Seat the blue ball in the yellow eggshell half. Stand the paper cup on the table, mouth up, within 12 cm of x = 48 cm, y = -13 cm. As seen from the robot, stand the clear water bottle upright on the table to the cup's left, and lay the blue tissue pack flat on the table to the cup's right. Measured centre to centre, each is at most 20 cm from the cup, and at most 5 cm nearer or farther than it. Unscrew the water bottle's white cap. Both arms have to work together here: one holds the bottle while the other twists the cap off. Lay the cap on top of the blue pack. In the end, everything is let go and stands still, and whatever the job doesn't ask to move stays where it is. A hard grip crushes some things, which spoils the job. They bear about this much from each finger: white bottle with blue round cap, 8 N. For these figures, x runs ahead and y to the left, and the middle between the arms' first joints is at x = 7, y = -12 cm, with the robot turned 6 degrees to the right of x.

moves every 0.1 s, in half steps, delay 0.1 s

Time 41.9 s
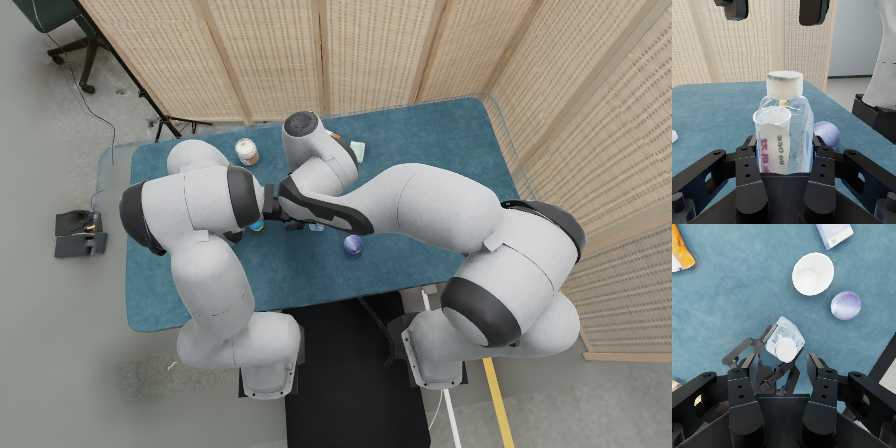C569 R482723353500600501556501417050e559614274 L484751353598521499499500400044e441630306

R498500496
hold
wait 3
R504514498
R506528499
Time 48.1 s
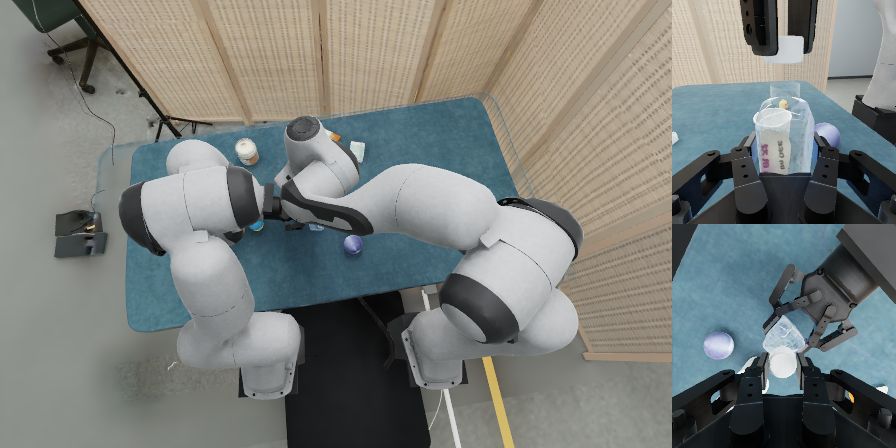C569 R483726353500600500434500575027e559614275 L484750353598520499499500400056e441629305

R569506511500510500490 L488502499500500500525
R587516513500514500490 L478498500500500500516
R599526516500516502490 L456490500500500500507
R597534516500516502490 L442486498
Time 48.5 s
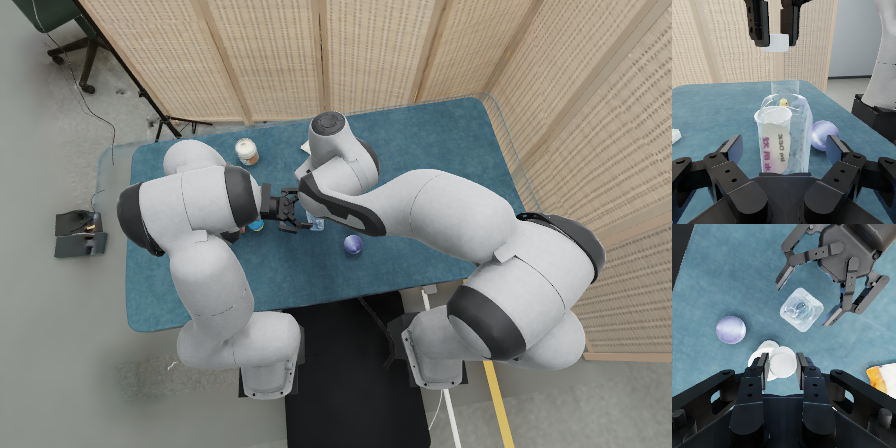C569 R498727356501600499441501581027e562613269 L480750353598521500500500400085e439630305

R597540516500518500490 L428482499
R597540516502518500490 L424480501
R595542515502516500490 L440484500
R595548515502516500490 L456488500
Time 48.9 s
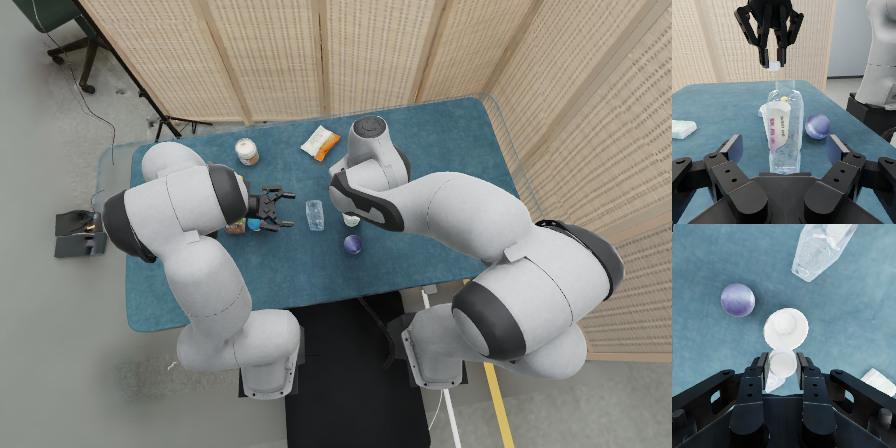C569 R519735360500600499453501588027e564612268 L465747353598521500500501400085e435629304

R591554517500518500490 L484496498
R587558519500518500490
R573558515500514500490
R559558512502512500490
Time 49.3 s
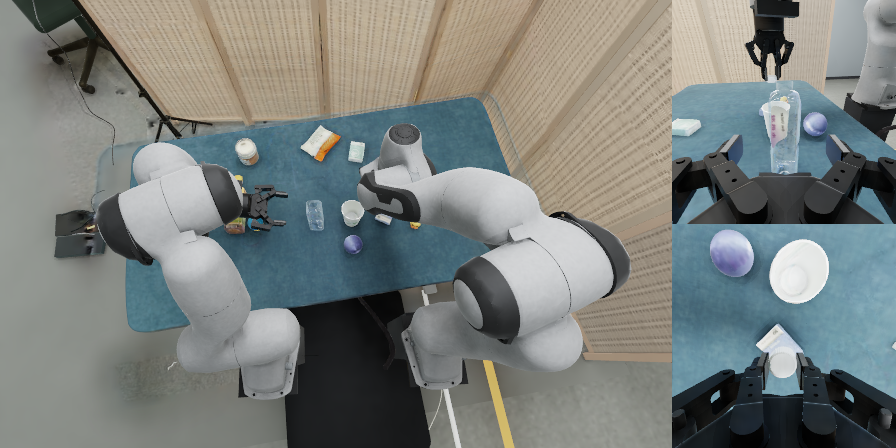C569 R538746363500600499465501594027e566613273 L461745353598521500500500400085e433629304

R530548505502508500490
R510540503
R498518502
R498506502
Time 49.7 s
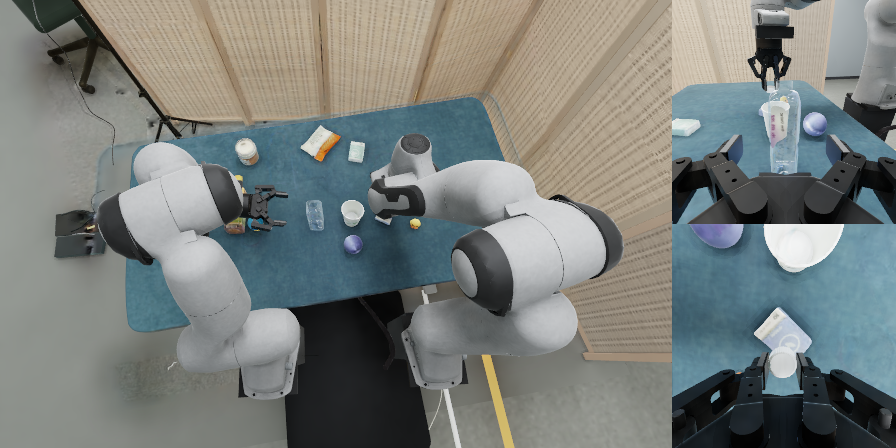C569 R544756364499600500469500595027e567614281 L462746353598521499499500400085e433629304

hold
hold
hold
hold
R492518497
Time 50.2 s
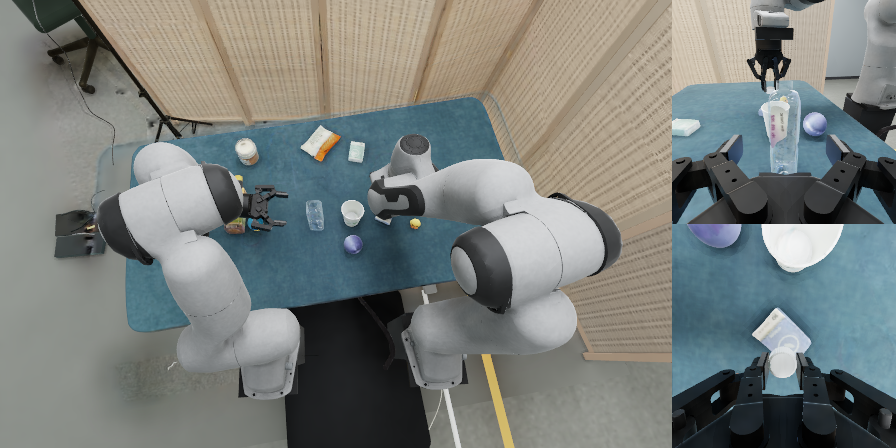C569 R544756364499600500470500595027e567614282 L462746353598520499499500400085e433629304

R486536497
R488532499
R496526502
R500520504
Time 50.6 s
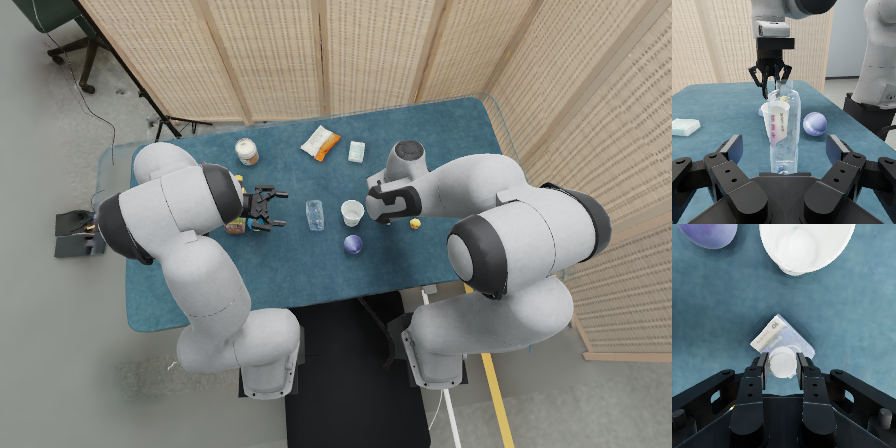C569 R542762363500600500470500595027e566616287 L462746353598521499499500400085e433629304

R498528502
R498526502
R498512502
R498508502
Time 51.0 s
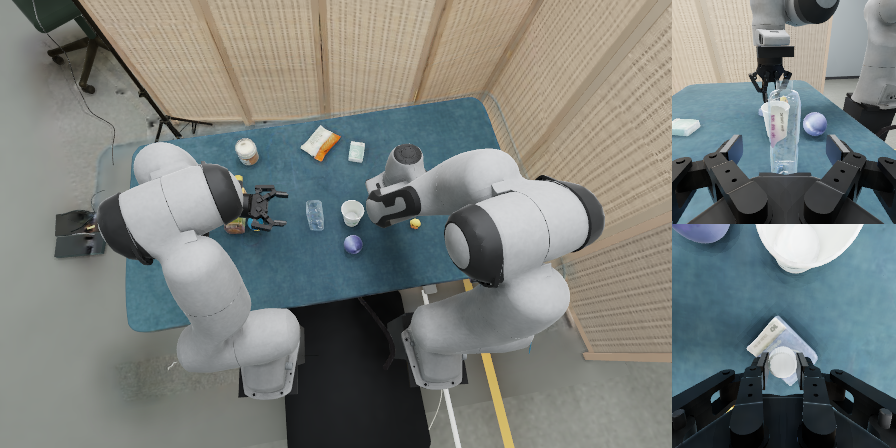C569 R542766363500600500470500595027e566617292 L462746353598521499499500400085e433629304

R500512502
R500518502
R500518502
R500512502
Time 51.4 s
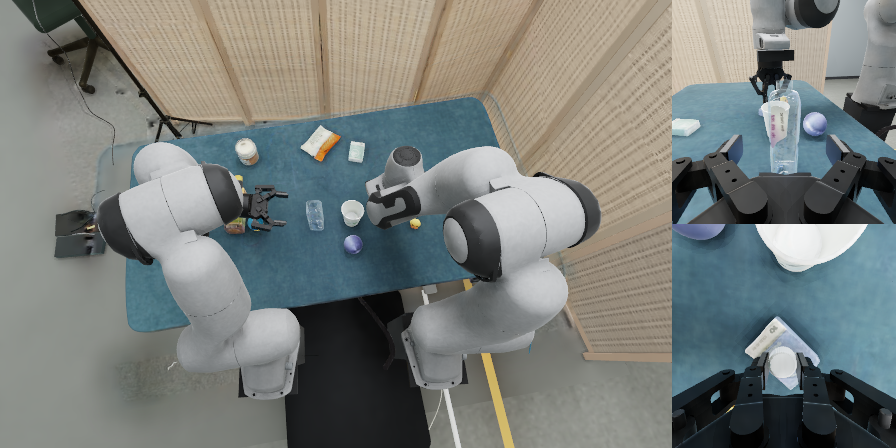C569 R542768363500600500470500595027e566618294 L462746353598521499499500400085e433629304

R500506502
hold
hold
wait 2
R500500502500502500519
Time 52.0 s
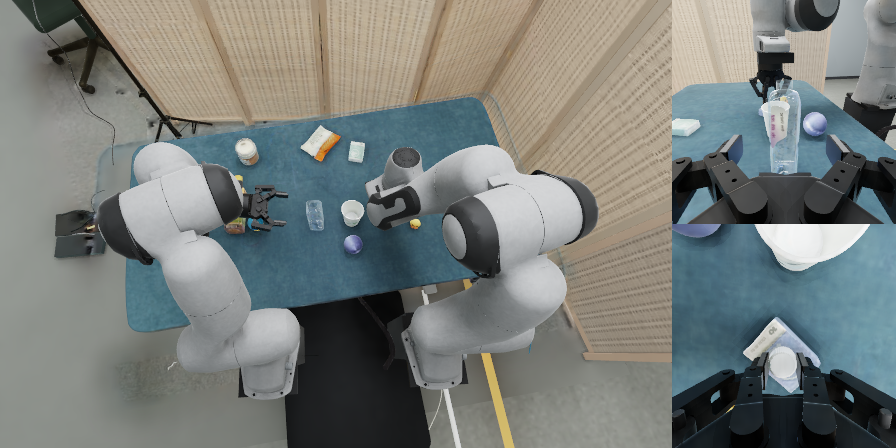C569 R542770364500600500470500595027e566619295 L462746353598521499499500400085e433629304

R500500502500502500519
R500500500500500500519
R500500500498500500512
R500482500
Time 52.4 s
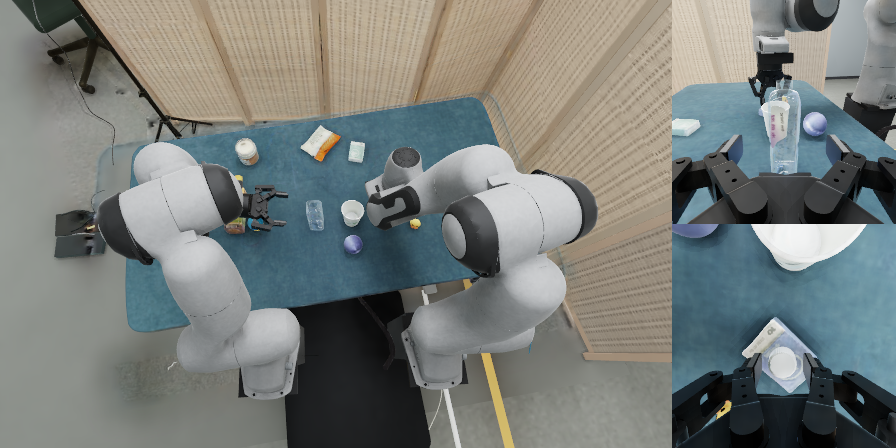C569 R542770364500600500470500595044e566619294 L462746353598521499499500400085e433629304

R500464500
R500430498500500500539
R500412496500500500539
R500400496500500500535
